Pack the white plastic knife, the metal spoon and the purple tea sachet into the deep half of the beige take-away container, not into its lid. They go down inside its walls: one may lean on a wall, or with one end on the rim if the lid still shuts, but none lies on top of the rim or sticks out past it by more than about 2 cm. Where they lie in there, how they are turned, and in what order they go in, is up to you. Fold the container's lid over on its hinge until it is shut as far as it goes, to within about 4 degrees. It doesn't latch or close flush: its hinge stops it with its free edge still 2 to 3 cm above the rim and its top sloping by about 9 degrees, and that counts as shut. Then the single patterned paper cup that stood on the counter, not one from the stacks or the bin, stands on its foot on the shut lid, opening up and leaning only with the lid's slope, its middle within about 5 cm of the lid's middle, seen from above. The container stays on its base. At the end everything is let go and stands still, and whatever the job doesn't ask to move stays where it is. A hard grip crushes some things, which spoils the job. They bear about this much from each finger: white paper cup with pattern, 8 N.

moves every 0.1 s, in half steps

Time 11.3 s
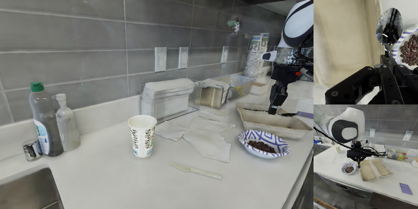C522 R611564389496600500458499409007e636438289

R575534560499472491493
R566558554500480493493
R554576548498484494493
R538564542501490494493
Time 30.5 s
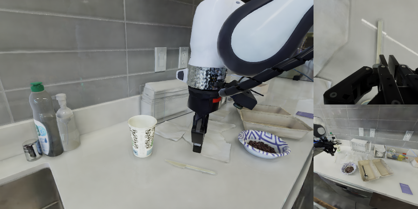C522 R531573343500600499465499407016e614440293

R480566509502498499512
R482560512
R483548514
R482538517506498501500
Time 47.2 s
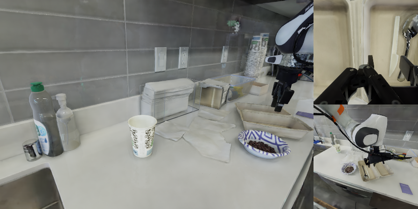C522 R631567410497600503467502406051e631441306

R598480535493522493540
R577502528493516493533
R574512534493516493524
R576516540491516494516
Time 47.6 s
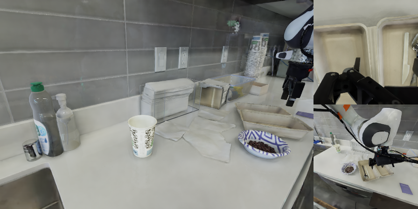C522 R643564414498600504459503409086e632442308

R585516546492518496507
R571514541491516497500
R574514544492514498500
R576514548492514498500
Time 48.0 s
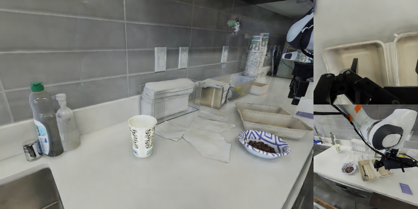C522 R653565419499600503451502413089e632444314

R585514551493516497500
R572514543493514497500
R574514544492514498500
R575514546492514498500
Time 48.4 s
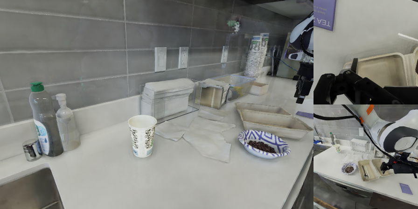C522 R663566424499600503445502417089e633447320

R584512552492516498500
R571514544493512497500
R575514546494512499500
R576516548493514500500
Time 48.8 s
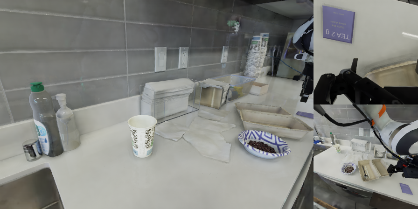C522 R675566431499600503438502422089e635452328

R583514550493516500500
R572514545492512498500
R564514541493510497500
R555514538493510497500
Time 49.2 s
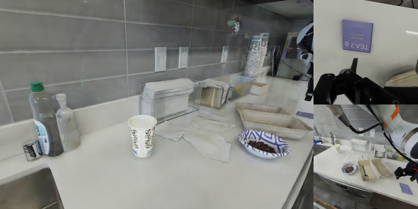C522 R685567436499600503433502426089e637457334

R547512533493508500500
R542510530493508500500
R537510526493508500500
R530510523494506499500
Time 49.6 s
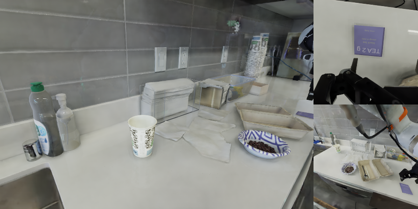C522 R691567439499600502430501428089e639461338

R523510520494506499500
R521510517494506499500
R520508515493506500500
R520508515493506500500
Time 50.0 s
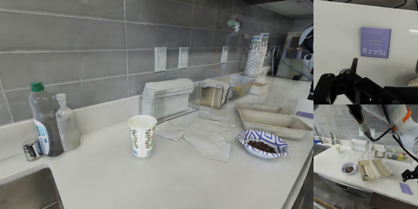C522 R694568441499600502429501429089e640463340

R516508513494506499500
R511508509494506499500
R504508507494504499500
R503508505494504499500
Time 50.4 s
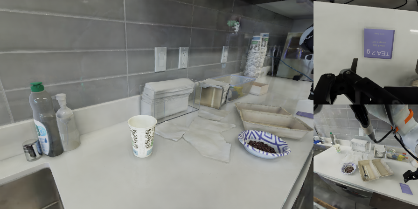C522 R695568442500600502429502430089e641464341

R503506505494504499500
R502506503493504500500
R502506503494504499500
R505506504
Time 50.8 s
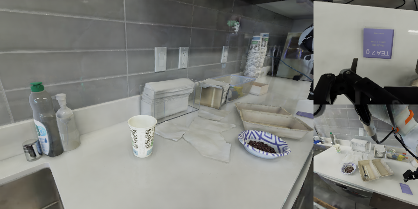C522 R695569443499600501428500430089e641465342

R504504502
hold
hold
R501496497
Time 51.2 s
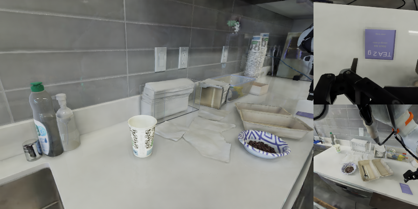C522 R696569443500600500428500431089e641466343

R501496497
R498498497
R498498497
R498498497
R498498497
R498498497
R497526495
R498554494
R498580494500502500500
R499598498
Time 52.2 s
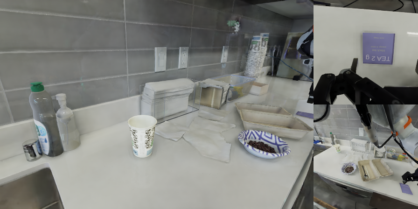C522 R696574441500600498427498431089e641468344

R501598504
R500590507
R501570509507500503500
R502554511507500503500
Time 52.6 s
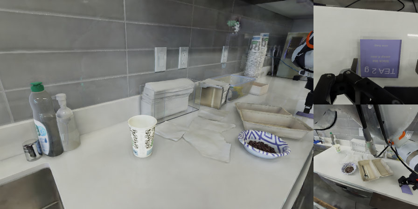C522 R695587441501600496427498432089e641472347

R504538509508500502500
R504528509508500502500
R502522511508498502500
R501518509507498503500
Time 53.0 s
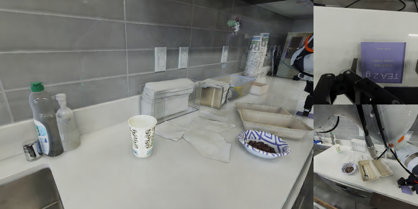C522 R696590441501600497426499432089e641474348

R501516509507498503500
R501514509507498503500
R501514509507498503500
R501512509507498503500
R501512509507498503474
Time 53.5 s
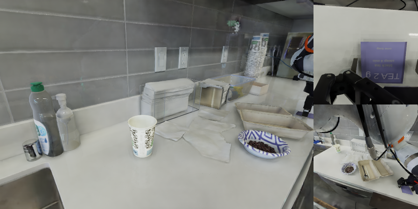C522 R695590441501600498426499432088e642474348

R502512506507498503474
R502508503504498502477
R500504500503498501486
R498508497
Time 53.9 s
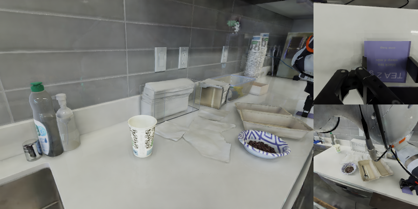C522 R696590442500600500427500432064e642474348

R497510495
R497504495
R497498495
R497490495
R497482495
R497474495
R497466495
R497466495
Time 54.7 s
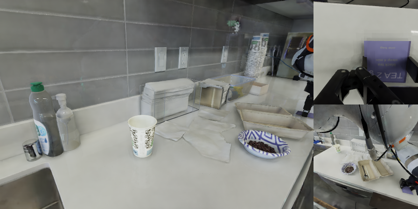C522 R696590443500600500427500432064e642474348

R497470495
R497476492
R498480489
R498482489
R498482489
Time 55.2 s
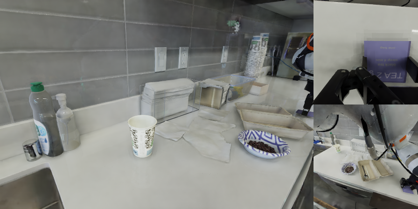C522 R696588443500600501427501432064e642473348

R498482489
R497486488
R497490488
R499496491
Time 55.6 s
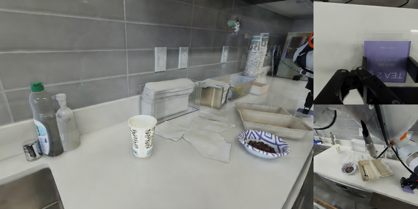C522 R696586442499600501427500432064e642472347

R499500496
hold
hold
hold
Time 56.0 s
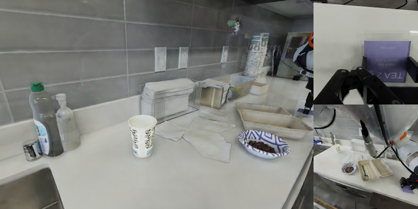C522 R695586442499600500427500431064e642471346

hold
hold
hold
hold
R501470502
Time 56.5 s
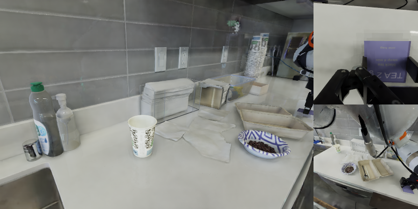C522 R696586442500600500427500431064e642471346

R501438502
R484410494500498500500
R465392488
R440408473501490502500
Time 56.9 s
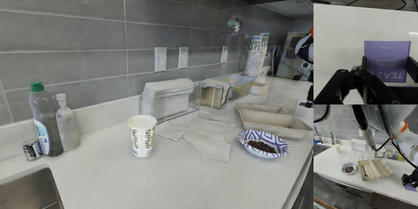C522 R695577441501600499428500431064e641468344

R421432459501486502500
R411456447499484503500
R430476453499488503500
R431486452501488502500
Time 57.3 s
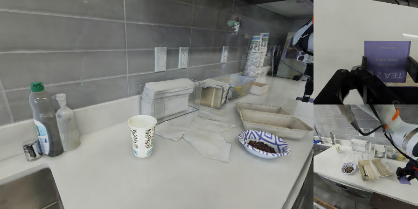C522 R683568436500600498433498426064e637458336

R431490452503486501500
R423492451504484499500
R436492463507488500500
R431490462507488500500
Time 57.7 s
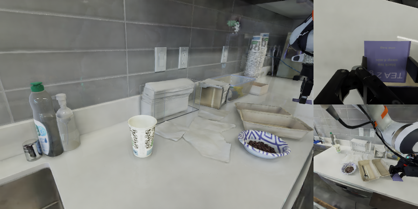C522 R674568430500600497438497422064e634454330

R429488459507486500500
R419488456507484500500
R433488466507488500500
R428488465508486502500
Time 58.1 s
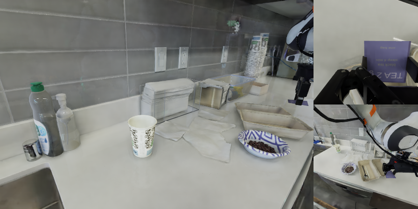C522 R663567424500600496444497417064e632449323

R426488463508486502500
R419488458507484500500
R433488468507488500500
R430488468507486500500
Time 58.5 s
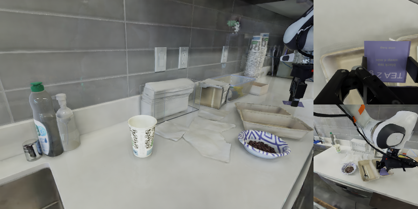C522 R653567418501600496450497414064e631446317

R426488466508486502500
R420488460508484502500
R434488470508488502500
R433488468508486502500
